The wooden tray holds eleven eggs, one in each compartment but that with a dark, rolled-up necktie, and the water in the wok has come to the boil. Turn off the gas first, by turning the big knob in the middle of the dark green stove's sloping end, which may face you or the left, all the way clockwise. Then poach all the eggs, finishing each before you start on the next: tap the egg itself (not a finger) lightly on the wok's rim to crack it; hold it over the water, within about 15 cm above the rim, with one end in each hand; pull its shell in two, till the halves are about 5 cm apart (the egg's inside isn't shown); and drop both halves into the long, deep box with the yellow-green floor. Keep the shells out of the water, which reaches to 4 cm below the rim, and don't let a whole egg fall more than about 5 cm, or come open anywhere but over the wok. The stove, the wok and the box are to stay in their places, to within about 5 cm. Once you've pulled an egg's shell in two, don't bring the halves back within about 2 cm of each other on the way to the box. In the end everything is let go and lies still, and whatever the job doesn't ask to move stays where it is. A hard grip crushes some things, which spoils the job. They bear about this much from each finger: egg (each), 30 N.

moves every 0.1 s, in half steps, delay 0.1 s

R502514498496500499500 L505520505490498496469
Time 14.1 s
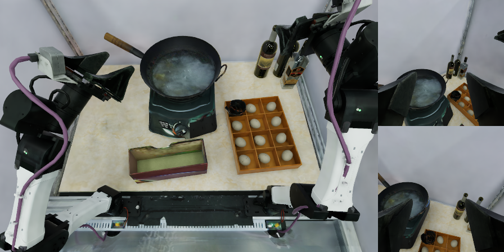C561 R562593373471488595596492528088 L457598348555469578579489440087

R502528498490502498500 L511540510481496493469
R505548497484504497500 L516566517470492487477
R507558493482504497500 L517582519460488484500
R510550489484506497500 L507568517466486483500
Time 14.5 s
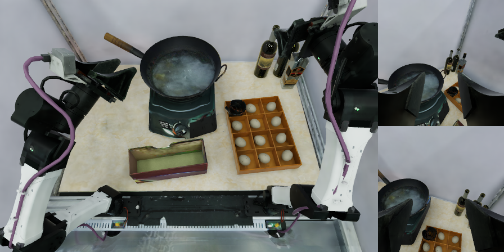C561 R562598373471493595596494529088 L461605351555476580579482441057

R512550488485506496500 L501566518465482480500
R512548488486508496500 L499564520465480478500
R513544492486508496500 L500552514469484481500
R515552492485508496500 L504560515467484481500
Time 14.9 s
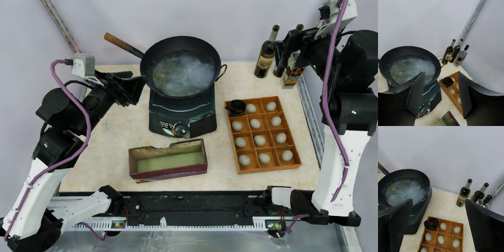C561 R563606372472502596596496529088 L464618354550489586580468450057

R515550494485508496500 L505566517463484478500
R513548494486506496500 L510562516467486481500
R515550492485508496500 L513572518463486480500
R515552492485508496500 L513572518463486480500
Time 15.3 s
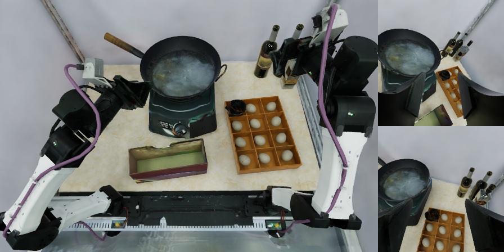C561 R564615372473511596596497527088 L465627356544501590580454461057

R515544492487508494500 L512566516467488481500
R516550490485508494500 L514572516465486480500
R516552490485508494500 L516572515463486478500
R513546492486508496500 L516560513469488481500
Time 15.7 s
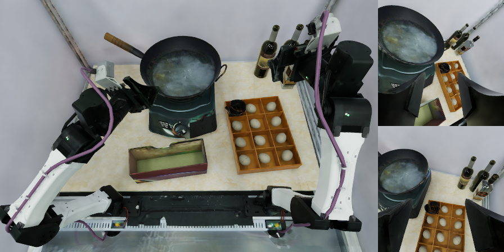C561 R565622371475519595597498526088 L468639359540514591578443475057

R513550492485508496500 L518568515465488480500
R515550492485508496500 L520574517463486480500
R513544492487506494500 L516562513469488481500
R513550492485506494500 L516570515464488482500
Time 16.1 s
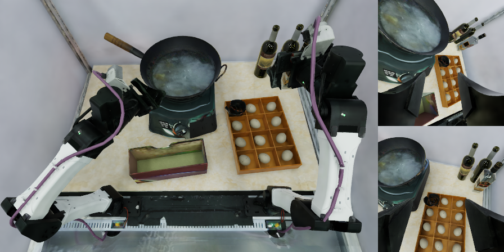C561 R566631370478528593597499523088 L471650361537528589575434489057

R514550490485506494500 L516574517463486480500
R511544492486506496500 L514560514469488481500
R512550490485506496500 L518570515465488480500
R511552492485506496500 L518574517463488480500
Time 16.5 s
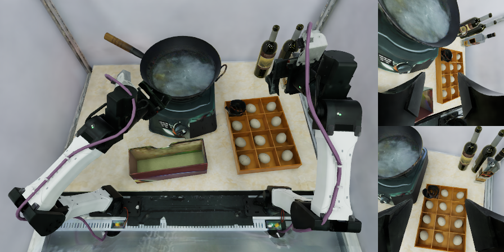C561 R567639370480536591598500522088 L474662363534540585571430505057

R511546492487506494500 L516560515469488481500
R511548492485506494500 L518570515465488480500
R511550492485506494500 L520574513461488480500
R511542492487504494500 L516562513467490481500
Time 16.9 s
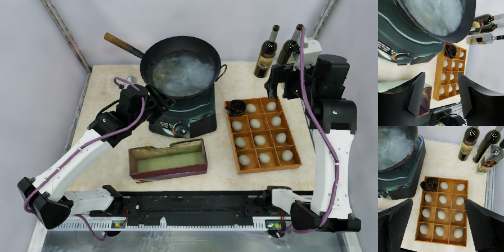C561 R568647369483545588598501519088 L478674366533554578564427523057

R509548491485504496500 L516570515465490480500
R509548491485504496500 L518576513465490480500
R509546491486504496500 L518566513469490481500
R511554492483504495500 L518574513472490483500
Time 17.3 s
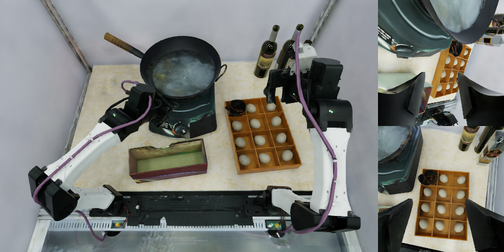C561 R569654368484551584598501517088 L479685367533564570559429537057

R512556490483506493500 L518574513477492482500
R511544492487504494500 L514554512484492483500
R511556492483504493500 L512552514490494484500
R511556492483504495500 L512548516496496487500
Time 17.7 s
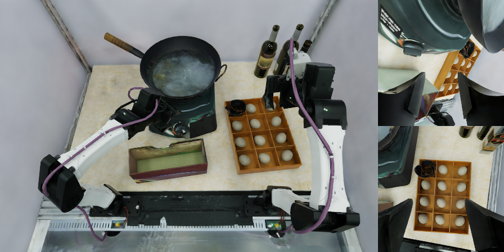C561 R570662367487559580599502515088 L481698367533572561555433550057

R509546493485504496500 L510532516500496488500
R509548493485504496500 L508532515502496490500
R509546495485504494500 L508526515506498491500
R511550498485504496500 L506526515507498491500
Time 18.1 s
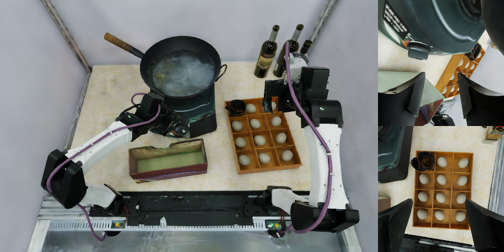C561 R571670366489566575599502513088 L482707367534573559553433553057

R508540499486504496500 L504518515505498493500
R506532499488502496500 L504512515505498493500
R506528499490502496500 L505506517507498493500
R505530497490502496500 L504510515505498495500
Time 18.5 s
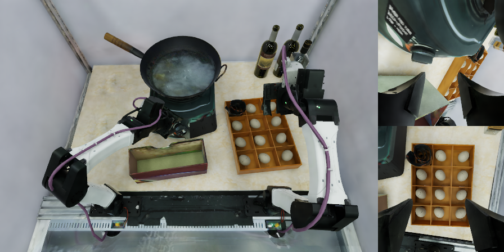C561 R572674365490569572599501512088 L482711367535573559552433552057

R505530497490502496500 L502514512505498495500
R504528499490502496500 L502512511505498497500
R504526501490502496500 L500510510505498495500
R504526499490502496500 L502508511505498495500
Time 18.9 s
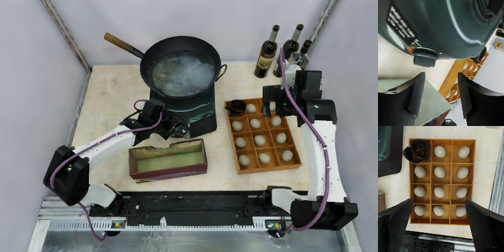C561 R573677365492572569599501511088 L482714368535573559552432552057

R502522498492502497500 L502504511505498495500
R500518498 L502500511
R500512498 L502494512
R500508500 L500494510
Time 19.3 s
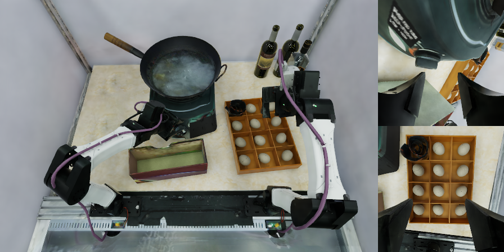C561 R573680365493574567599500510088 L482716368535572560552432552057

R500506500 L500494510
R500506500 L499496508
R500506500 L499498506
R500506500
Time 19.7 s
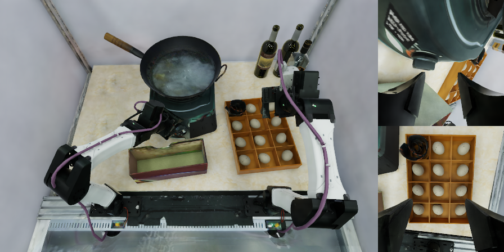C561 R573680365493574567599500510088 L482715369536571561551430551057

hold
hold
hold
hold
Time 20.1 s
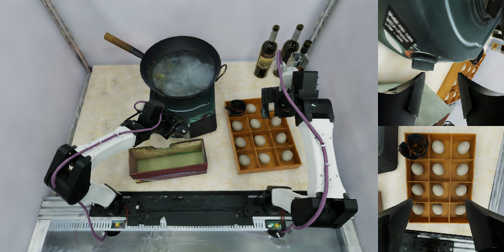C561 R573681365493575566599500510088 L482715369536570561550430551057

hold
L492508497498502498500
L487514494499504496500
L477524492500506490500
L475526490502508486500
L475520492507512483500
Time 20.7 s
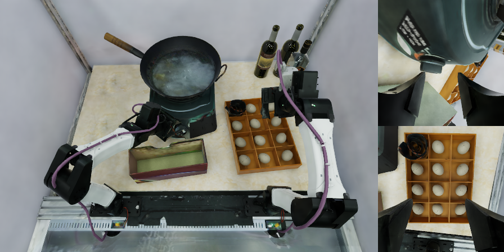C561 R573681365493575566599500510088 L479720368537572559548431554057

L483508493511516481500
L496490499515516484500
L515482506516514486500
L529478509516512490500
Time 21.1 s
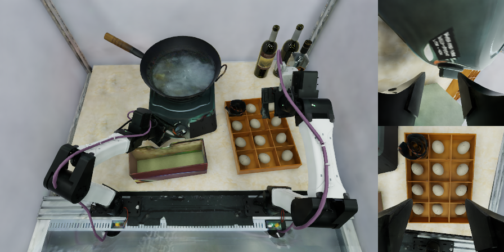C561 R573681365493575566599500510088 L474727366542571556545429555057

L531484509513510492500
L529494507509508495500
L530502503505508497500
L533500499504508499500
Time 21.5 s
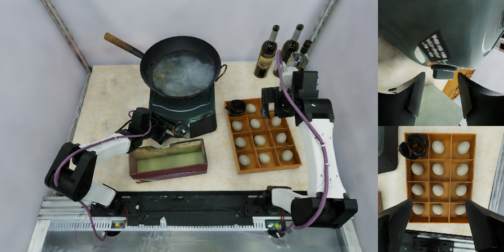C561 R573681365493575566599500510088 L476726368546567559543425551057

L535498499504506499500
L532492503504506499500
L523488506506504499500
L517484507506502499500
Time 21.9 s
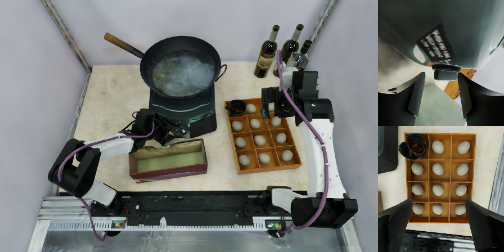C561 R573681365493575566599500510088 L478728367547567557545426550057

L517480509509502497500
L515480508507502497500
L517482507506502499500
L513484506
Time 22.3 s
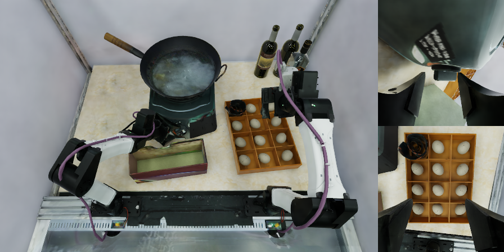C561 R573681365493575566599500510088 L479728367548567557545426550057

L511484508
L504486511
L499492508
L497498504
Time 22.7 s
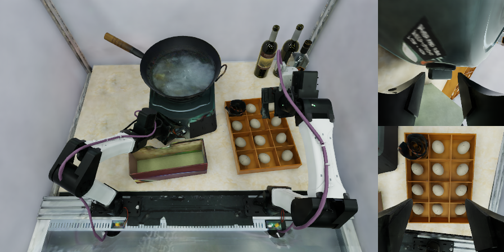C561 R573681365493575566599500510088 L481726368549565558545424548057

hold
hold
hold
L498500498500500500494
L498500498500500500494
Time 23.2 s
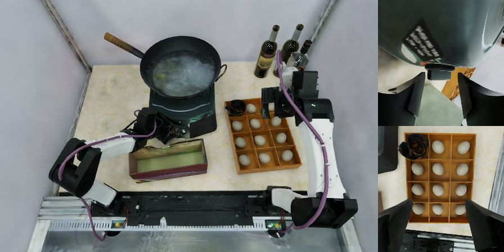C561 R573681365493575566599500510088 L481726368548565559545424548056

L498500498500500500488
L498500498500500500488
L498500500500500500488
L502496502502500498488
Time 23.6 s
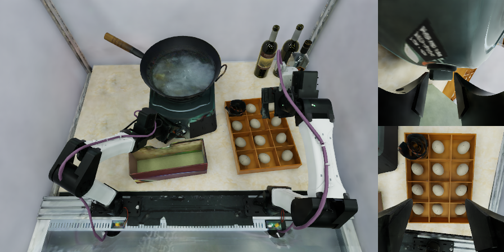C561 R573681365493575566599500510088 L480727368547566558545425549042

L504494503503500496488
L505492505505500497488
L505488507505500495488
L507486509507502495488
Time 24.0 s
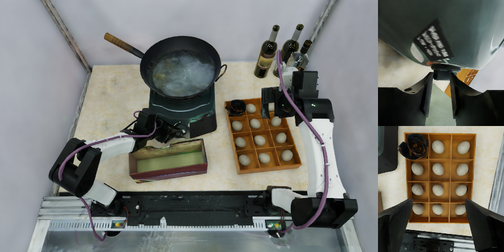C561 R573681365493575566599500510088 L479728367546568557546427550028

L509484509507502493488
L509484509507502493494
L509484509507502493494
L511484510510504502494
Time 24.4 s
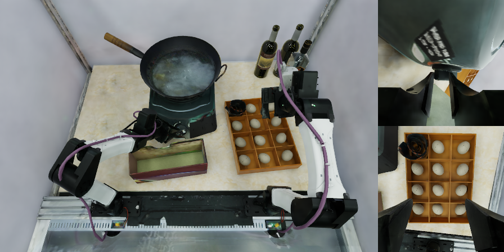C561 R573681365493575566599500510088 L479728367546569557546427551026

L513482510512508512504
L514480512516514525500
L517478511518520539500
L519480511523524548500
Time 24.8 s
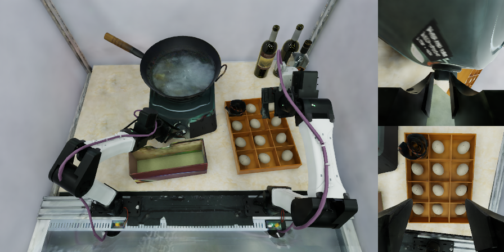C561 R573681365493575566599500510088 L479728367543570557552429548026

L519480511524524552500
L519484511526522551500
L521486509526520551500
L523490510524520550504
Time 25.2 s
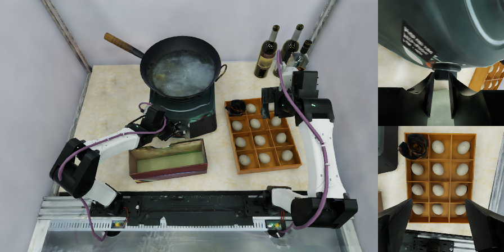C561 R573681365493575566599500510088 L479726368530574560573442536024

L523492508522520550500
L523496508520520550500
L523498508520520550500
L523502506516520551500
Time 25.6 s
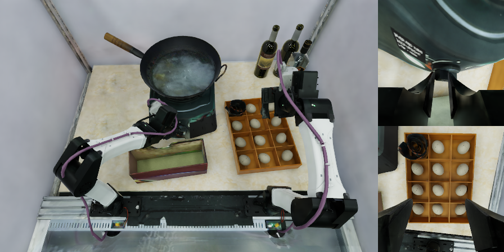C561 R573681365493575566599500510088 L479724369515573566588460524023

L523504506512520553504
L522508503506518554500
L522510501500516553500
L520514501495514554500
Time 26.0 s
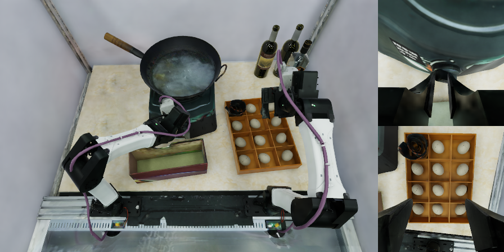C561 R573681365493575566599500510088 L480723369501571571598484515021

L519516497492512553504
L518518491487510555504
L516520490487508555500
L512522488488506539504
